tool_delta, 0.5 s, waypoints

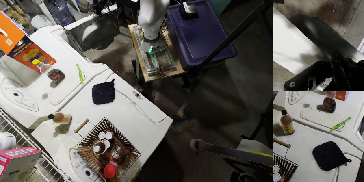R -336 954 1003, 0 100 0, -34 0 -94, 0. Camera 930, 0 96 27, 100 0 0

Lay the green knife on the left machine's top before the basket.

R504513431500500502500
